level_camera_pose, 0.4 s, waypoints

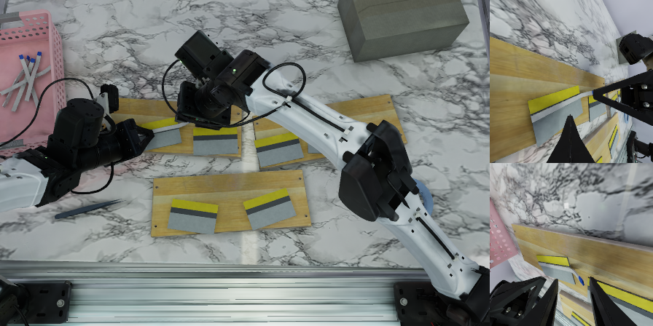R -103 802 345, -50 87 2, 87 50 -4, 41. L -180 802 311, 55 67 50, 75 -66 4, 0. Camera 849, 1 95 30, 100 -1 0
R474701336450587502587550496041 L455700328555567550575434504000

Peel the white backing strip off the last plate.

R474701336450586502586550496037 L454708326553572545578438508000
